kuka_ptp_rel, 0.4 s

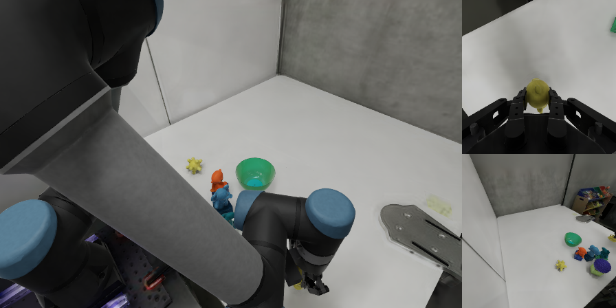R joints -234 -60 119 -149 -90 -210, 411 -335 113, 0 0 -100, 40 92 0, 31. Camera 162 -397 728, 45 57 -68, 75 -65 -5

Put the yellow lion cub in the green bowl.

PTP_REL {A1 12.15, A2 -3.81, A3 -0.18, A4 3.99, A5 0.04, A6 12.15}
GRIP(0.0)
